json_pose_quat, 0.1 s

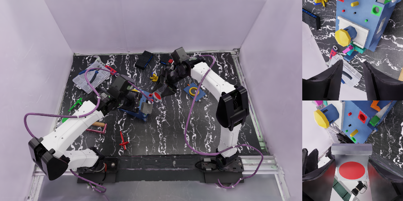R 312 2 193, -3 69 -72, -17 -71 -68, 51. L 256 137 227, 46 -36 -81, -80 22 -55, 31. Camera -178 29 962, 50 1 -87, -1 -100 -1
{"right": {"position": [0.312, 0.002, 0.193], "rotation": [0.372, -0.924, 0.073, 0.048], "gripper": 0.051}, "left": {"position": [0.256, 0.137, 0.227], "rotation": [0.089, -0.551, 0.776, -0.294], "gripper": 0.031}}

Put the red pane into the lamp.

{"right": {"position": [0.306, 0.009, 0.186], "rotation": [0.390, -0.917, 0.050, 0.067], "gripper": 0.011}, "left": {"position": [0.256, 0.103, 0.240], "rotation": [0.128, -0.448, 0.831, -0.304]}}
